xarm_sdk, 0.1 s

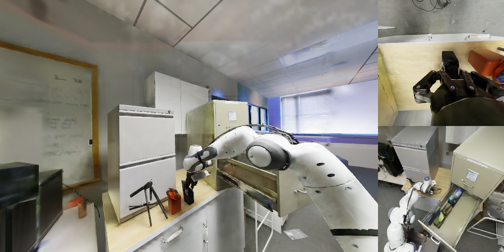R 737 38 71, 22 4 -97, -2 100 4, 37. Camera 49 521 540, 81 -59 2, -59 -81 -3
arm.set_servo_cartesian([737.3, 38.2, 71.2, 177.8, 12.9, -179.3])
arm.set_gripper_position(375)

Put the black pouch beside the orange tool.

arm.set_servo_cartesian([740.1, 36.9, 70.3, 178.2, 12.8, -179.5])
arm.set_gripper_position(0)
